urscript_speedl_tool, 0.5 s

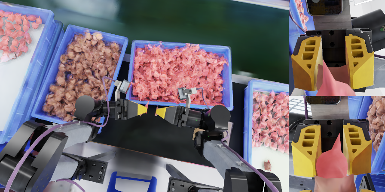R 52 599 100, -97 2 23, 6 98 20, 25. L -3 597 107, 100 -2 0, -2 -98 -21, 24. Camera 772, 0 97 25, 100 0 0

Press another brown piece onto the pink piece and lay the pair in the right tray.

speedl(in_tool([-0.001, 0.000, -0.001, 0.00, 0.00, 0.00]), a=5) # right
rq_move(196) # right
speedl(in_tool([0.000, 0.000, 0.000, -0.01, 0.01, 0.00]), a=5) # left
rq_move(197) # left
